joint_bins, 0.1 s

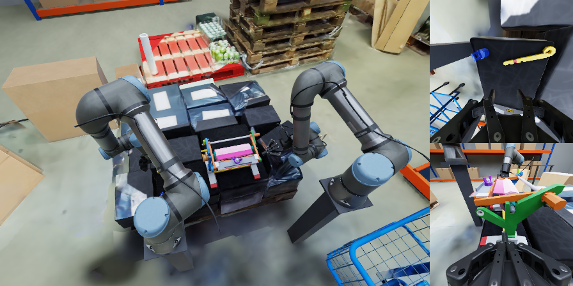R joints -71 -160 -132 49 144 -57, 367 -183 116, 0 87 -50, 100 0 0, 0. L joints -63 -148 -101 -224 -77 -246, 368 367 87, -21 -35 -91, 97 4 -24, 56. Camera -264 245 1146, 59 -12 -79, -22 -98 -1

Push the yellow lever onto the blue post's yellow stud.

128 128 128 128 128 128 0 127 130 126 134 124 148 164
